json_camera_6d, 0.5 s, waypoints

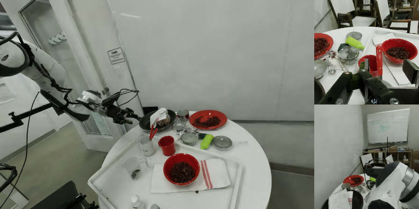R -130 86 720, 92 29 -27, -38 46 -80, 54. Camera 566, -24 -89 -39
{"arm": {"position": [-0.130, 0.086, 0.720], "rotation": [0.109, -0.839, -0.533, -0.380, 0.460, -0.802], "gripper": 0.054}}

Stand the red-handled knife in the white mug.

{"arm": {"position": [-0.133, 0.086, 0.718], "rotation": [0.119, -0.839, -0.530, -0.385, 0.453, -0.804], "gripper": 0.055}}
